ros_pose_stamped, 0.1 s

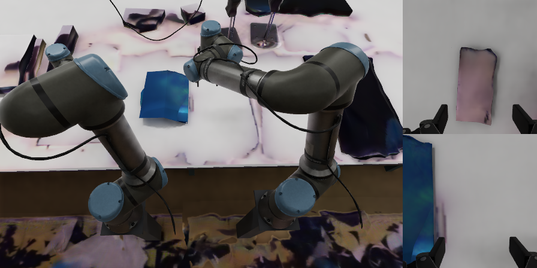R 572 -46 115, 0 -1 -100, 3 -100 1, 87. L 486 511 88, -1 0 -100, -93 -37 1, 88. Camera -178 19 970, 49 -3 -87, -3 -100 2
right_pose: {position: {x: 0.5721, y: -0.0458, z: 0.1150}, orientation: {x: 1.000, y: 0.016, z: -0.001, w: 0.004}}
right_gripper: {position: 0.0872}
left_pose: {position: {x: 0.4865, y: 0.5110, z: 0.0885}, orientation: {x: 0.827, y: -0.562, z: -0.003, w: 0.002}}
left_gripper: {position: 0.0875}

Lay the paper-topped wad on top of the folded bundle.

right_pose: {position: {x: 0.5722, y: -0.0521, z: 0.1159}, orientation: {x: 1.000, y: 0.016, z: -0.005, w: -0.001}}
right_gripper: {position: 0.0876}
left_pose: {position: {x: 0.4905, y: 0.5089, z: 0.0873}, orientation: {x: 0.820, y: -0.572, z: -0.002, w: 0.002}}
left_gripper: {position: 0.0872}
